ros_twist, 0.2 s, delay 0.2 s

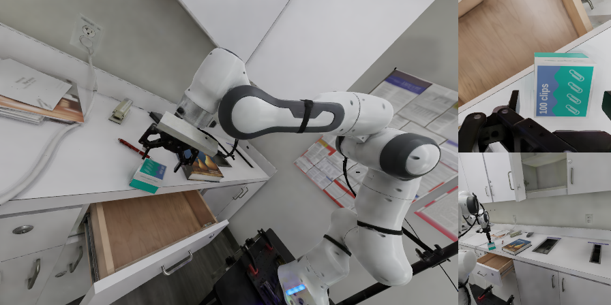R 533 436 82, 1 0 -100, 54 84 0, 88. Camera 243 687 356, 46 -84 -29, -59 -53 60

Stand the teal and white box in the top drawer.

twist: {linear: {x: 0.000, y: 0.000, z: 0.000}, angular: {x: 0.00, y: 0.00, z: 0.00}}
gripper: {position: 0.088}
